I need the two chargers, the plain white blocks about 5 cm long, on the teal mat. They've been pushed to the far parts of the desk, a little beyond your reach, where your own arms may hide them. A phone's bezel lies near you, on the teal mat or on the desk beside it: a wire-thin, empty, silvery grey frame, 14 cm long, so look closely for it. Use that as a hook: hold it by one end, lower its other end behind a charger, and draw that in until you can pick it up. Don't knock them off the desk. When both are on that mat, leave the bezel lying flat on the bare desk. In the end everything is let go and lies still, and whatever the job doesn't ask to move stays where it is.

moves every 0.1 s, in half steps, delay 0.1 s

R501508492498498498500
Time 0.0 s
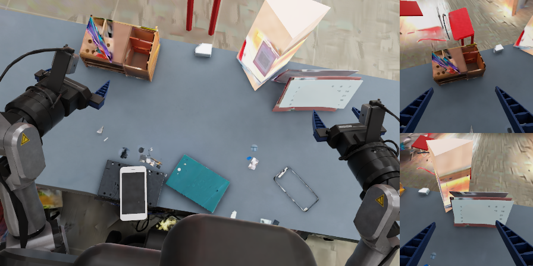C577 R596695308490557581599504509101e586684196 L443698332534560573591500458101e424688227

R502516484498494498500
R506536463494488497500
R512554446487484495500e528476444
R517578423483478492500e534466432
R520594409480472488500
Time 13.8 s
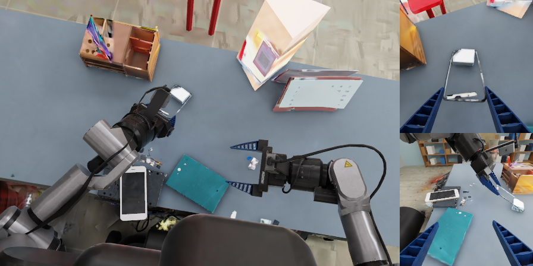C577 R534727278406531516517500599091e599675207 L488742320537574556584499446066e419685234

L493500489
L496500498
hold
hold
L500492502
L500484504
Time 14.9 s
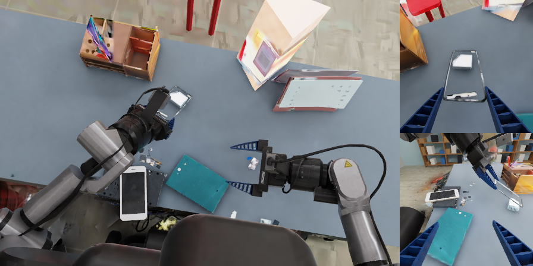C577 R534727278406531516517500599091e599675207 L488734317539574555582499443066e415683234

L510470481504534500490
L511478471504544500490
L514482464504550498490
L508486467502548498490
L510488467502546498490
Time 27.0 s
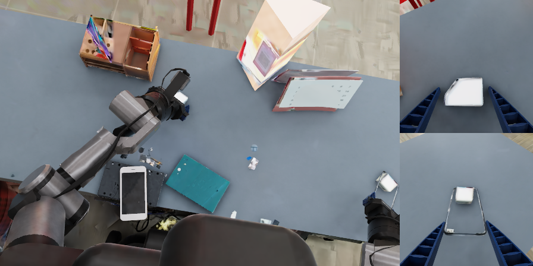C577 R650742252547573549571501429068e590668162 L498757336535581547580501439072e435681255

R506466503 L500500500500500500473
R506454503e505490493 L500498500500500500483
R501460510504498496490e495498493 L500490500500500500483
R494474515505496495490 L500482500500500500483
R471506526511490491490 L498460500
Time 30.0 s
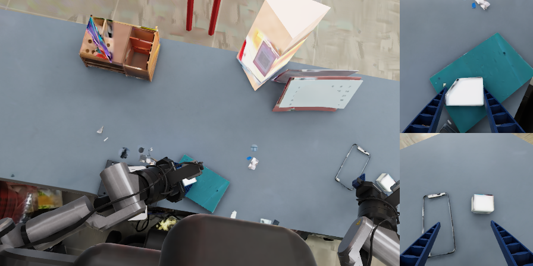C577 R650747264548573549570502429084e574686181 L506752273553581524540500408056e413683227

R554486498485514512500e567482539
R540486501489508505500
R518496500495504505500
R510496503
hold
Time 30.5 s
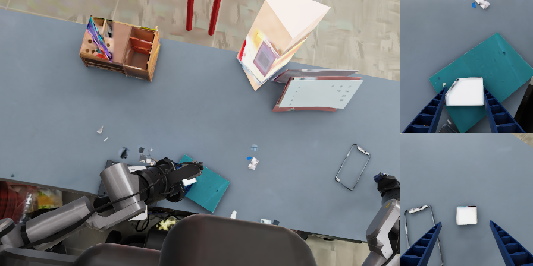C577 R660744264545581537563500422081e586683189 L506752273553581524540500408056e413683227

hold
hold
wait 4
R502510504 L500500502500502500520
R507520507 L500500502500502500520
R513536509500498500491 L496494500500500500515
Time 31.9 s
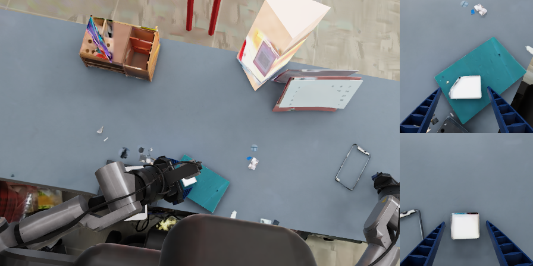C577 R665756267545581537564500423069e588683195 L504745273554581523540500408075e409680227

R500508502 L425454531502490502500
Re509494495 L408460541502486502500
Re509494493 L395464548500484500500
R502502496 L389464553500482500500
L388466555500482502500e444426486
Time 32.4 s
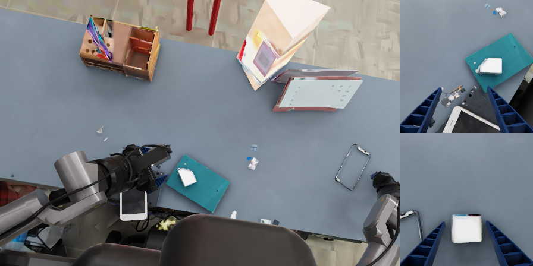C577 R665757267545581538564500423069e590682196 L483734282551581529550499413075e395667226

L389466551500484502500e452424485
L401472548500486502500
L412476540500486502500
L441482527500490502500
L460490519
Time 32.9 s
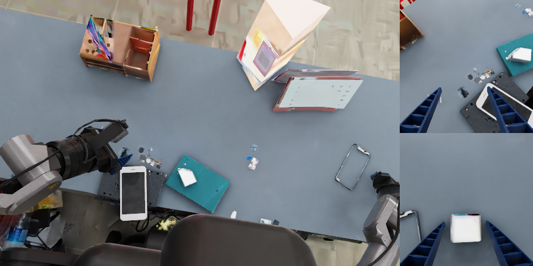C577 R665757267545581537564500423069e590682196 L459727293547581536561500421075e384650224

L483496510
L491498505
hold
hold
hold
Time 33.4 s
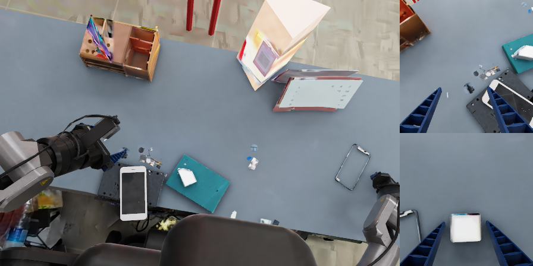C577 R665757267545581537564500423069e590682196 L456726294546581536562500421075e383646224

hold
R500498500500500500460
R500498500500500500460
R500498500500500500473
R500498500500500500481
R500490502500500500481
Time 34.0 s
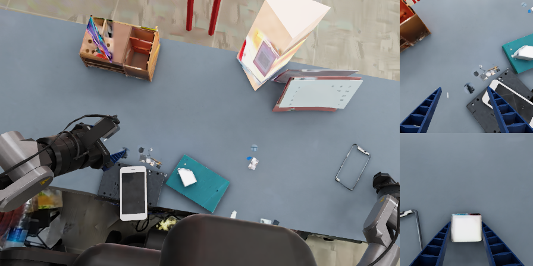C577 R665757267545581537564500423048e590682196 L456726294546581536562500421075e383646225

R500482502500500500481
R492462503502496500490
R482448502502492500490
R457444507500482498490
R431446510500472498490
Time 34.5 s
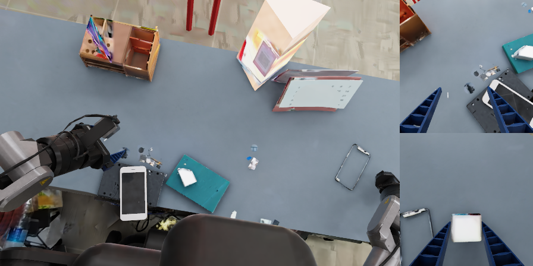C577 R661749268543581540568500426048e590682191 L456726294546581536562500421075e383646225

R395458516500460500490e491490439
R375470517498452500490
R365474518498448500490
R365472520500450500490
R365472520500450498490
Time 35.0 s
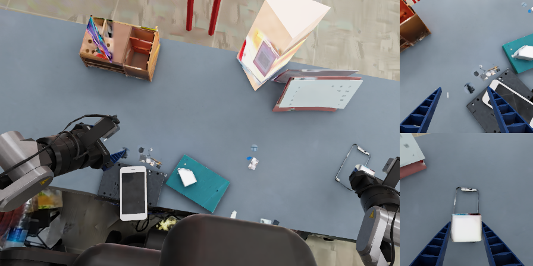C577 R633739273525581553591500457048e588679178 L456726294546581536562500421075e383646225

R365472520500448498490
R364478512500450500490
R364484506498452500490
R362496494498454500490
R362502488500456500490
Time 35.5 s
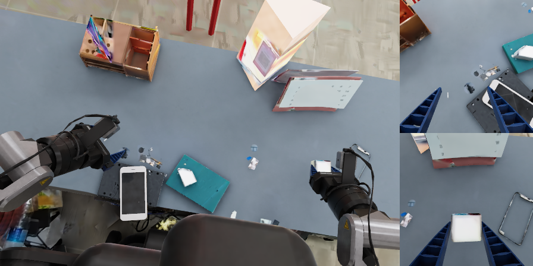C577 R598733277500581559600500501048e588676172 L456726294546581536562500421075e383646225

R360512476500458500490
R362514474500458500490
R360516472500458502490
R360514474500458502490e474514499
R360514472500458502490e470518505
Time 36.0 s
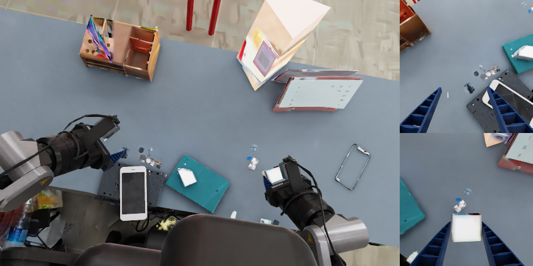C577 R563736271478581554592499538048e585676169 L456726294546581536562500421075e383646225

R358512476500458502490
R364514478500460500490
R369514481502462500490
R397524484502470502490
R422532489500476502490
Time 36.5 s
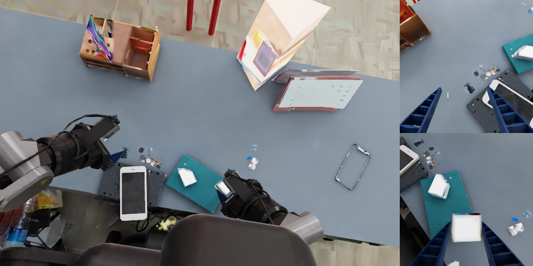C577 R530741264460581543574500568048e579681172 L456726294546581536562500421075e383646225

R459542495500486500490
R478542503502494500490
R494538501
R496528502
R498516504
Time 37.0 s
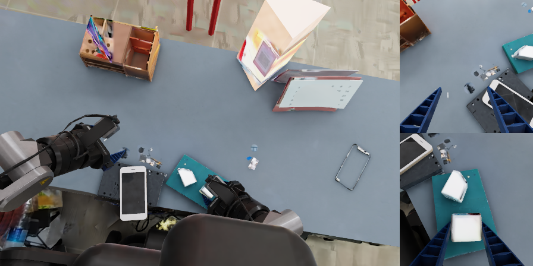C577 R522751263457581540567500574048e576683175 L456726294546581536562500421075e383646225

R498508502
R496502502
hold
hold
hold
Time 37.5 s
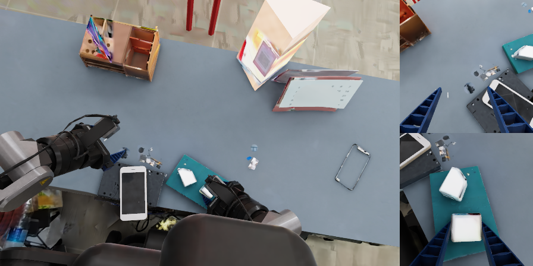C577 R522753263457581540567500574048e576683175 L456726294546581536562500421075e383646225

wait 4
R500500502500500500520
R500498502500500500520
R502490500500500500515
R504484498
R509466493
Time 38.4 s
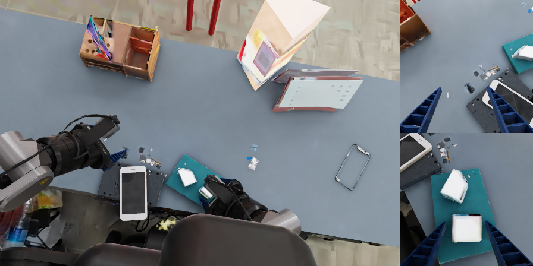C577 R521751263456581540567500574066e576683175 L456726294546581536562500421075e383646225

R515452488
R524432483
R531424474
R535426470
R536434468
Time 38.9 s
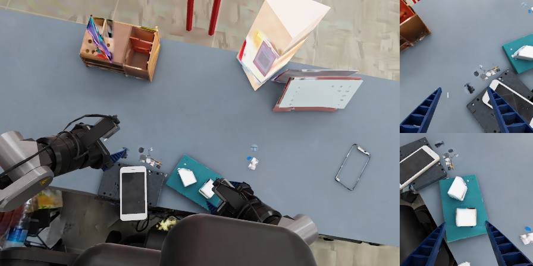C577 R526736259456581540567500574066e581680171 L456726294546581536562500421075e383646225

R529454476
R520472484
R509488491
R505498495
hold
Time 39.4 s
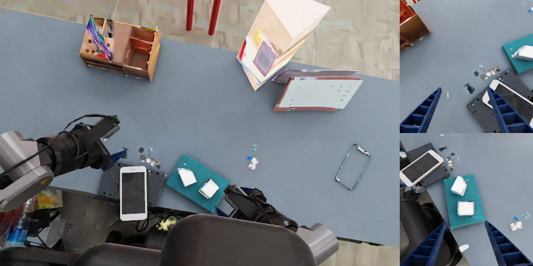C577 R531727255456581540567499574066e586675167 L456726294546581536562500421075e383646225

hold
hold
hold
hold
hold
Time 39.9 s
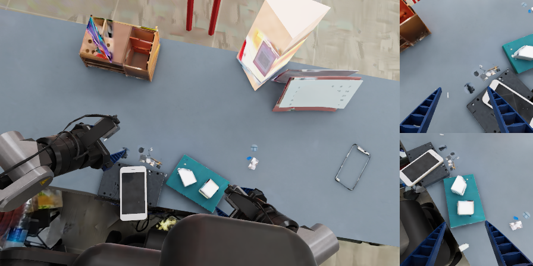C577 R531728255457581540567500574066e586675167 L456726294546581536562500421075e383646225

hold
hold
hold
hold
hold
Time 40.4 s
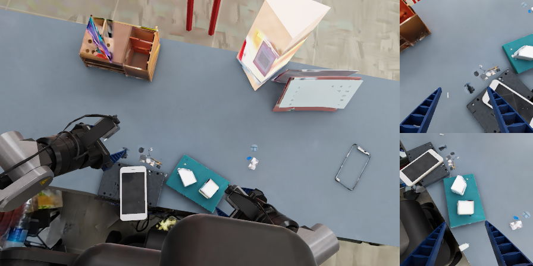C577 R531728255457581540567500574066e586675167 L456726294546581536562500421075e383646225

hold
hold
hold
hold
hold
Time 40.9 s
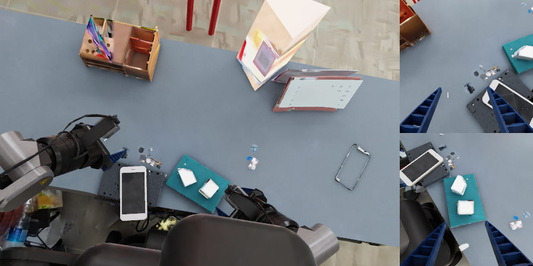C577 R531728255457581540567500574066e586675167 L456726294546581536562500421075e383646225

done
